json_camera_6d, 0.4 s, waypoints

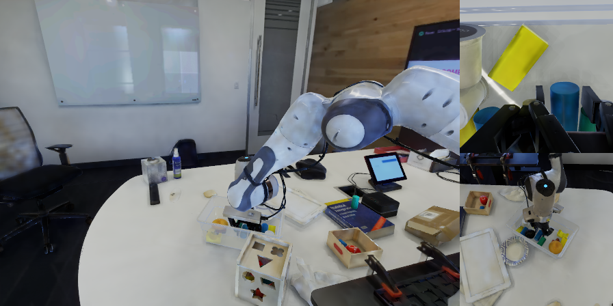R 58 335 976, 0 92 39, -95 -12 28, 45. Camera 669, 2 -94 -34
{"arm": {"position": [0.058, 0.335, 0.976], "rotation": [-0.303, 0.369, -0.878, -0.953, -0.118, 0.279], "gripper": 0.045}}

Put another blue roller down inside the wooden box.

{"arm": {"position": [0.058, 0.335, 0.976], "rotation": [-0.303, 0.369, -0.879, -0.953, -0.118, 0.279], "gripper": 0.004}}
